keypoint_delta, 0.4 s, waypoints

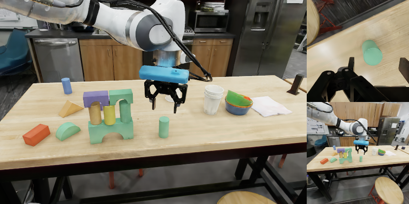R 49 368 593, 1 100 -3, -96 2 29, 71. Camera 487, 1 50 87, 100 -3 0

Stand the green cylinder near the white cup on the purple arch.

R503509503500502506491498505
